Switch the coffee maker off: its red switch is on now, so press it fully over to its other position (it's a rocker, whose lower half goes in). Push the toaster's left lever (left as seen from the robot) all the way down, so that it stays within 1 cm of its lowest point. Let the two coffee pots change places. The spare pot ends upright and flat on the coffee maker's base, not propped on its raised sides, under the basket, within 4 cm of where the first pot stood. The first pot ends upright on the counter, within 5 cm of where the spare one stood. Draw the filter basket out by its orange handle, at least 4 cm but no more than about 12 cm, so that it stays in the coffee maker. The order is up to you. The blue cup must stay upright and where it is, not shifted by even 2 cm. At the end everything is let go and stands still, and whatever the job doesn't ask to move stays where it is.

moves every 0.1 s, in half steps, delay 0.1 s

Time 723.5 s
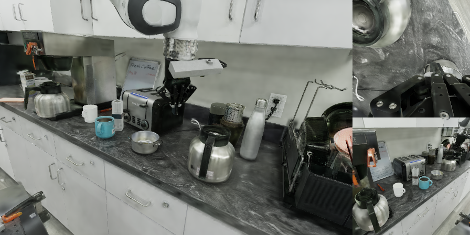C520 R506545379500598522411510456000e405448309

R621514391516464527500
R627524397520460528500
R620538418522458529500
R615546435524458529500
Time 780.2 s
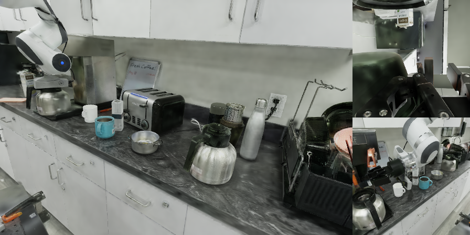C520 R323532480423516561438499422039e392458344

R491510527
R495510521
R496508520
R495508515
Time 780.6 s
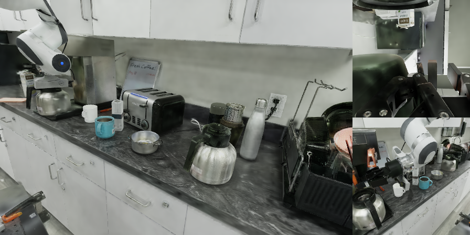C520 R322533482423517562437499422039e392459346

R494506511
R497504508
hold
hold
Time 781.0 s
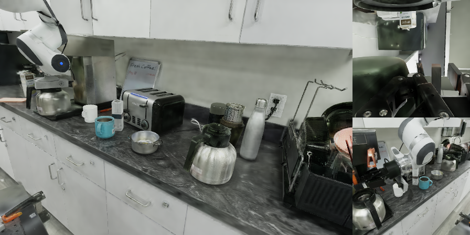C520 R321534483424517562437500423039e392460347

hold
R501498496
R501498496
R501498496
R501498496
R501498496
R501498496
R501498496
R501498496
R501498496
R501498496
R501498496
R501498496
R501500496
R501502496
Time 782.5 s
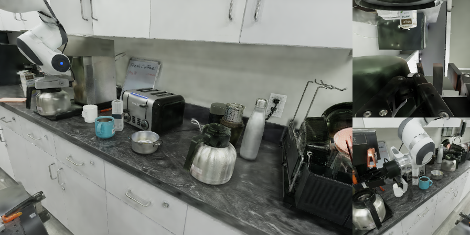C520 R321533484424517563436500423039e392461348

R501502496
R501502496500500500461
R501502496500500500461
R501500498500500500464
